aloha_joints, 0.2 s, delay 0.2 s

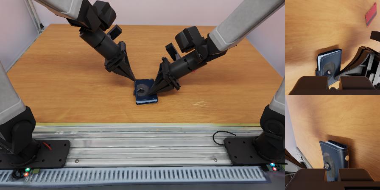R joints 32 102 40 8 -42 48, 200 -18 31, 1 80 -60, -4 -60 -80, 0. L joints -29 98 56 -25 35 -40, 226 43 72, 0 -65 -76, 7 -75 65, 0. Camera -196 31 425, 70 -3 -71, -3 -100 2
[-0.504, 1.712, 0.976, -0.437, 0.613, -0.701, 0.00, 0.555, 1.789, 0.694, 0.139, -0.737, 0.841, 0.00]

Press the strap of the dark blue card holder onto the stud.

[-0.327, 1.646, 1.018, -0.669, 0.635, -0.482, 0.00, 0.551, 1.711, 0.725, 0.017, -0.723, 0.826, 0.00]
